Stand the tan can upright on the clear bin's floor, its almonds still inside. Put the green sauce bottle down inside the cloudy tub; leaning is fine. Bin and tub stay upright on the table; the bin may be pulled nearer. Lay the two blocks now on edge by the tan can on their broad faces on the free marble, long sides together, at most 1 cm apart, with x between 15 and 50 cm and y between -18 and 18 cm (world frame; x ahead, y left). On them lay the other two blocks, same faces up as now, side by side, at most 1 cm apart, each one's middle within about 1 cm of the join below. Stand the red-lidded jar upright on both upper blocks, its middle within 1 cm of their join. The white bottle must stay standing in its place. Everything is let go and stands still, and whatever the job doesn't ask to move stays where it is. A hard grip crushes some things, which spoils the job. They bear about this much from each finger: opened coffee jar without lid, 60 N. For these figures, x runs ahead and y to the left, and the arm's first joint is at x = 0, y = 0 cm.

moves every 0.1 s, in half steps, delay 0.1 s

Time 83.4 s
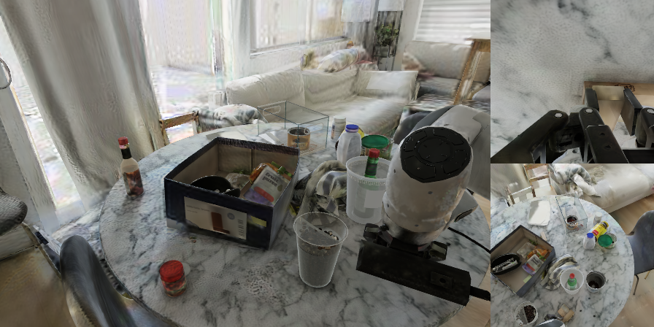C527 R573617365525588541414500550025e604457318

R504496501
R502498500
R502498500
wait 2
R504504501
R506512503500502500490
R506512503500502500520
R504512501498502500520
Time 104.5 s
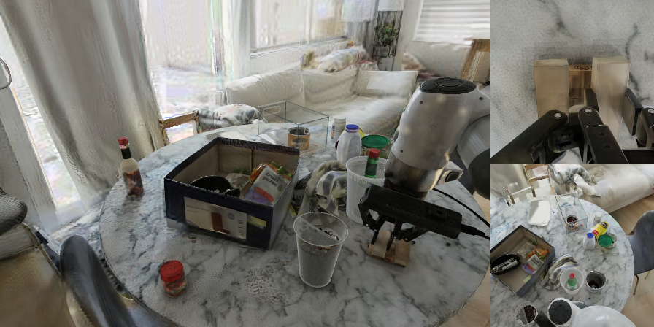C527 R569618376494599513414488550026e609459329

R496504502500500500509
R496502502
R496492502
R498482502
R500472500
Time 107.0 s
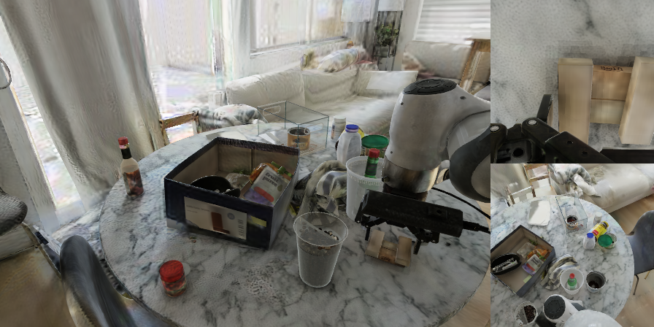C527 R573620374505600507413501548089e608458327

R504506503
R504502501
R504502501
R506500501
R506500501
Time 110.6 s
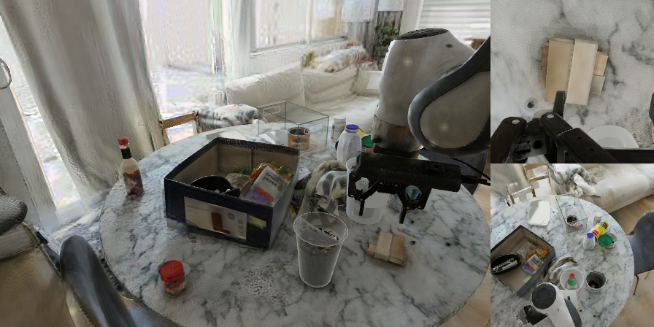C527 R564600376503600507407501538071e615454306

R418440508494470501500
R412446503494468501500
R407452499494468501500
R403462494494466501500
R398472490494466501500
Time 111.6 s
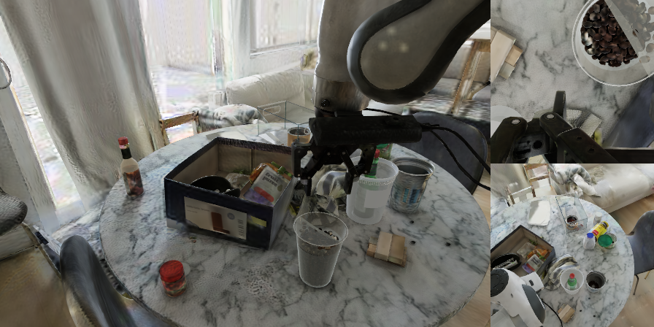C527 R534583371500600505400500494071e614455305

R388528488492462497500
R388532490492462497500
R390536489492462497500
R390540491494462497500
R390542493496462497500
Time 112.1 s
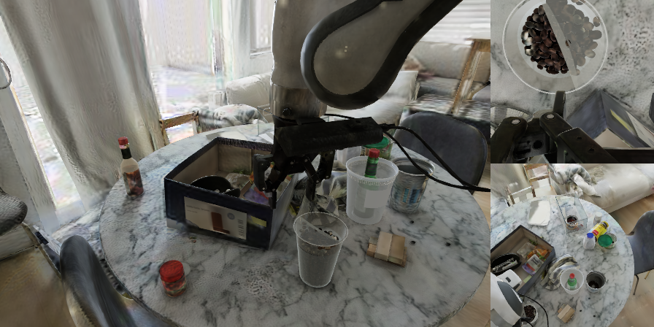C527 R515585365499600502405500468071e603457313

R391546495498462496500
R391548495497462494500
R391550497499464494500
R391552497500464496500
R391556499500466496500
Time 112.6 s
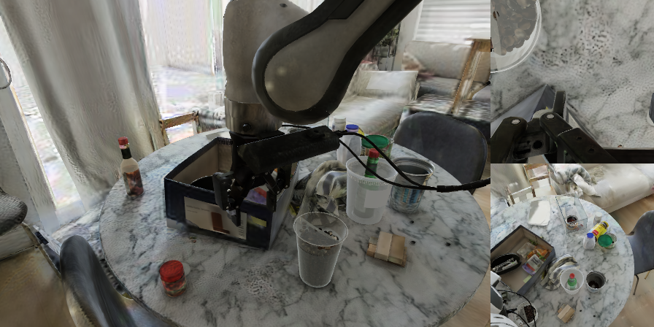C527 R498589361499600501416500446071e592461321

R393558499500468496500
R393560501500470496500
R391562501500470496500
R391564501500472496500
R398564502500476496500
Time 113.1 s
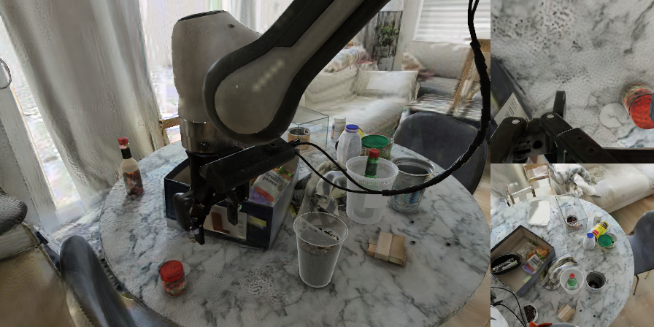C527 R481594357499600500428500430071e581468327

R420558506500482496500
R431556509501486496500
R439554512501488496500
R445552511502490498500
R451550510502492498500
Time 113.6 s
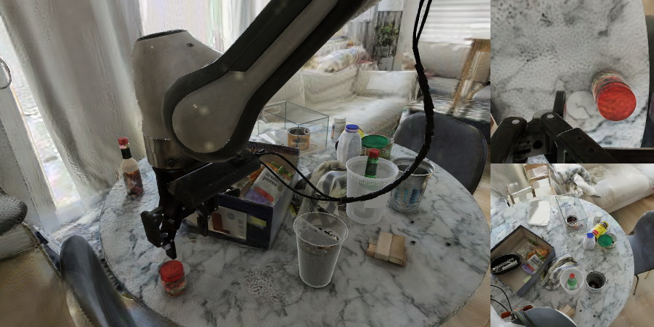C527 R470598356500600499435499424071e573475331

R461546511502494498500
R467546512503496496500
R471546514503496496500
R473546513503496496500
R473548513
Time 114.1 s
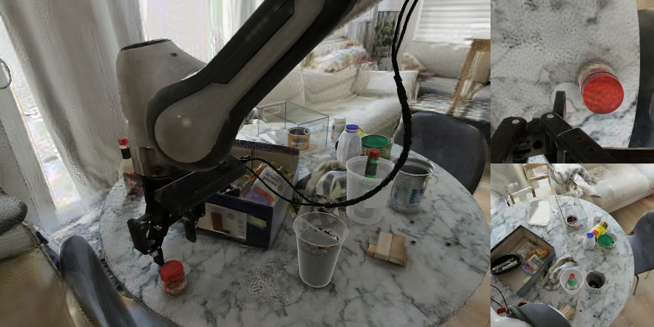C527 R465601355499600499438499422071e569479332

R475548513
R480546515
R484542516
R488538518
R490536517
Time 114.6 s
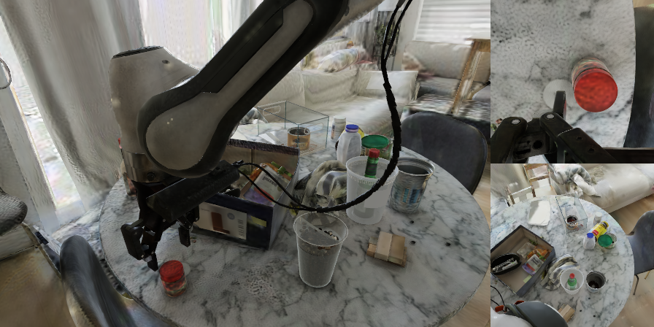C527 R463603354499600499438499421071e567481333

R492534517
R494534517
R494532515
R495524511
R495512505
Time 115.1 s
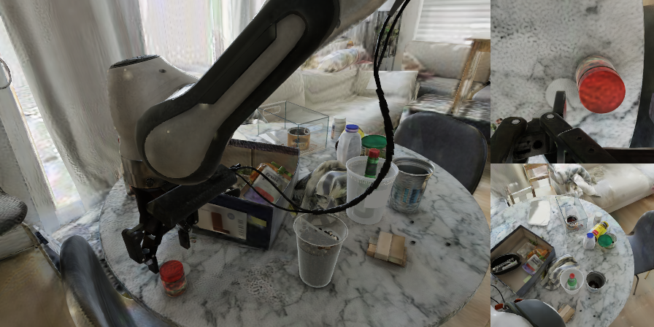C527 R462607356501600500439501421071e565483334

R496502502
R498494500
R502494500
R504494500
R506496499
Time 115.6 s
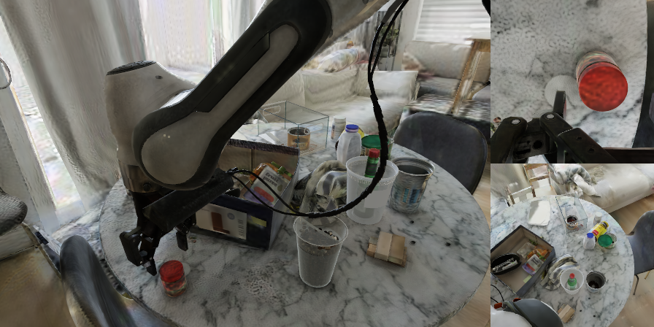C527 R461607357501600500438501421071e564485334

R506496499
R506496499
R506496499
R506496499
R506496499
R506498499
R506498497
R506500497
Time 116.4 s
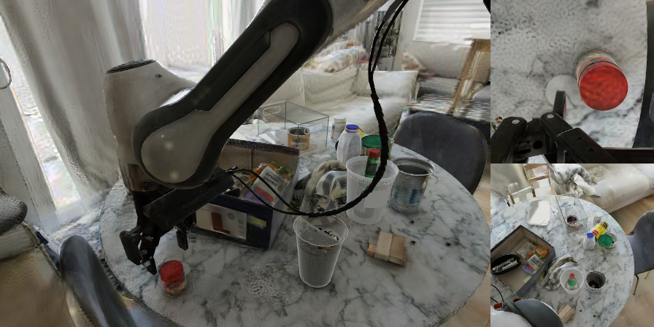C527 R461607357501600501438501421071e564485334

R504500498
hold
hold
hold
hold
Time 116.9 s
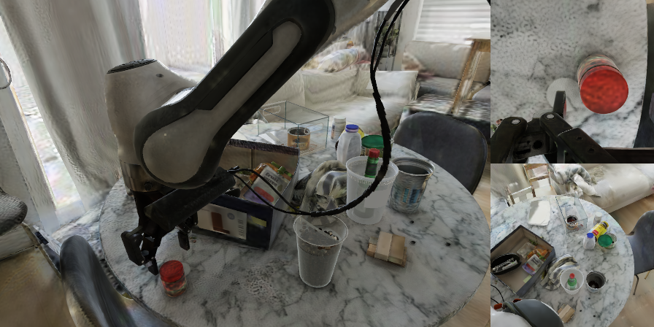C527 R462607356501600501438501421071e564484334

hold
R498514500
R498526498
R498536498
R492544499
R488548499
R486550500
R484548500
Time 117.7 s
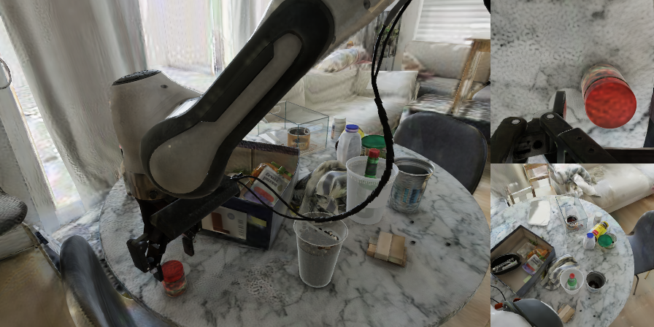C527 R464612356502600500438502421071e563486334

R484544500
R482534500
R482524500
R482516502
R482512502
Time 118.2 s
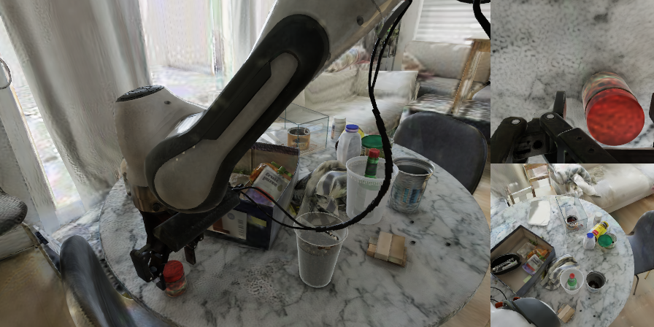C527 R464616356503600500438502421071e562488335

R482512502500500504460
R482512502500500504460
R484512502500500504460
R486510502500500502460
R490508501500500500460
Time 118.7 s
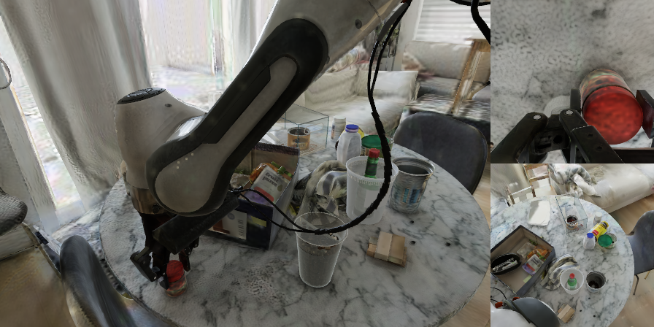C527 R463617356501600501438501421047e562488335

R494506501500500500460
R500486500500500500460
R504468500500500498460
R525444503
R545422505
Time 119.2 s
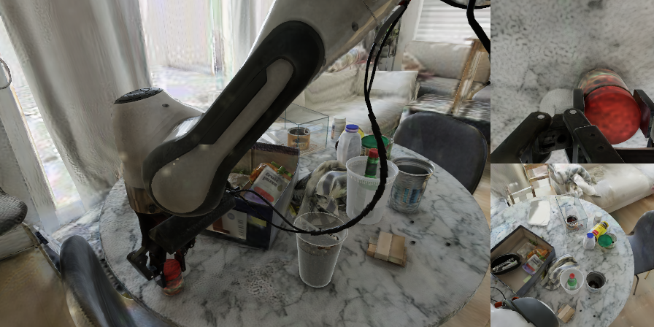C527 R460616357499600501438501421045e562487335

R569410508
R592408507
R607412503496498497490
R615418498494498497490
R616424496494496497490
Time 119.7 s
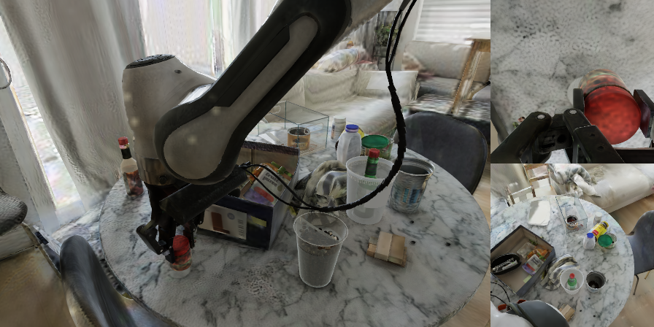C527 R469603362499600503437502423045e570479333

R616426494494496497490
R616430494494496497490
R616432494494496499490
R616434496494496499490
R619436498494496499490
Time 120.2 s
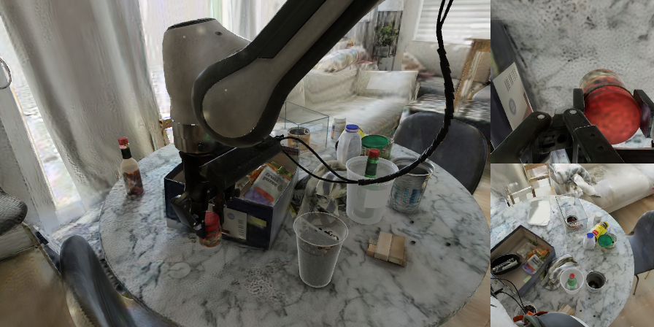C527 R482594365500600503436502423045e580469329

R619440498496494499490
R619442498496494499490
R618446496496494499490
R619448498496496499490
R619452500496496499490
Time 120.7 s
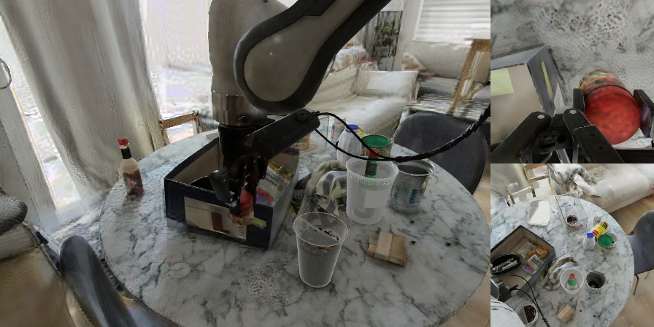C527 R499585369500600502437502423045e593461322

R619454500496496499490
R621458501496496499490
R621462501496496499490
R621470499
R621474497
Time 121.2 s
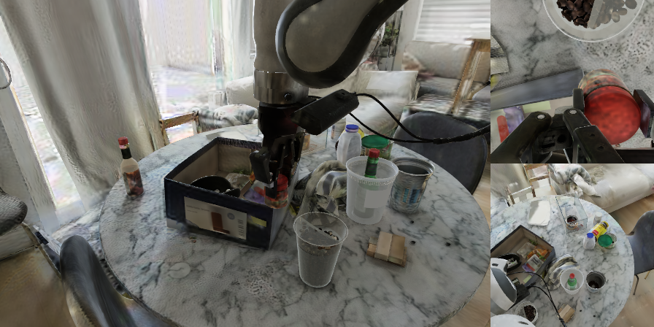C527 R517579374501600502437502423045e604457314

R620482495
R620488495
R618496494
R616502492
R612510490
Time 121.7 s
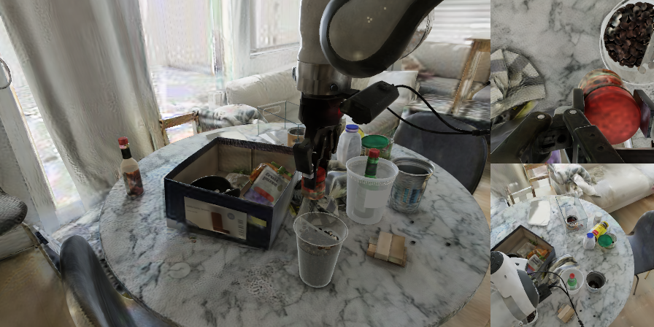C527 R535579377502600501437502423045e612455308

R607518489499496504490
R603526487499496504490
R601532486499496504490
R597538484499496506490
R593544485501496506490
